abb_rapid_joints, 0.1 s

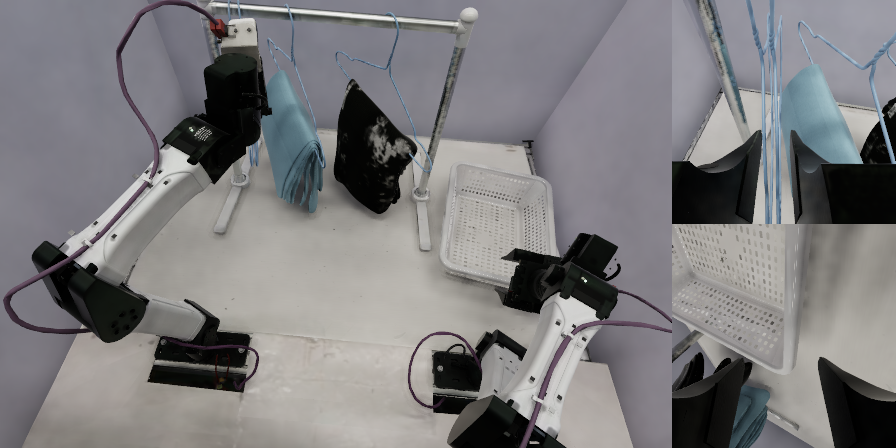R joints -33 38 41 -63 -11 70, 171 -337 156, 51 -10 -85, -84 14 -52, 64. L joints -27 75 83 -17 -39 -5, 391 220 412, 97 22 -12, 22 -98 -2, 23. Camera -191 10 846, 55 3 -83, 9 -100 2
T_ROB_R: MoveAbsJ [-33.2,38.4,41.3,-63.1,-11.4,69.6], vmax, fine, tool0;
T_ROB_R: g_MoveTo 63.8;
T_ROB_L: MoveAbsJ [-27.3,75.1,83.4,-17.2,-39.4,-4.9], vmax, fine, tool0;
T_ROB_L: g_MoveTo 22.6;

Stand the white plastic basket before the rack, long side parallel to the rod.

T_ROB_R: MoveAbsJ [-33.6,37.8,39.7,-63.3,-11.6,70.3], vmax, fine, tool0;
T_ROB_R: g_MoveTo 62.7;
T_ROB_L: g_MoveTo 22.4;
